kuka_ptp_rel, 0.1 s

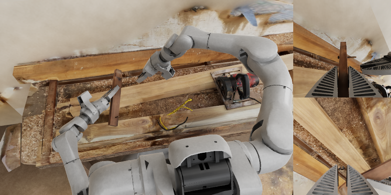R joints 25 -29 -106 -86 -83 47 -5, 575 69 237, 20 47 -86, -85 53 9, 22. L joints 84 15 -25 -111 -50 58 -30, 542 205 221, 75 -60 -26, -26 -64 72, 27. Camera -115 138 1203, 51 -8 -86, -16 -99 0

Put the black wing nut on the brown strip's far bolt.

R: PTP_REL {A1 0.79, A2 -1.11, A3 -1.49, A4 -1.89, A5 -7.68, A6 -5.05, A7 -5.24}
R: GRIP(0.0)
L: GRIP(0.0)
